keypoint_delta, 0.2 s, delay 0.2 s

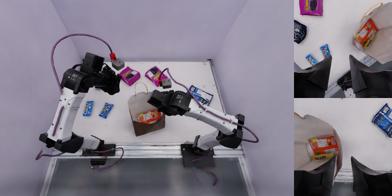R 100 700 355, 0 73 68, 99 -10 11, 37. L -158 608 405, 43 76 50, 76 0 -65, 44. Camera 969, 0 87 49, 100 -1 0

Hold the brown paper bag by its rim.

R491493509506531456506533456 L500500500503500497497500503
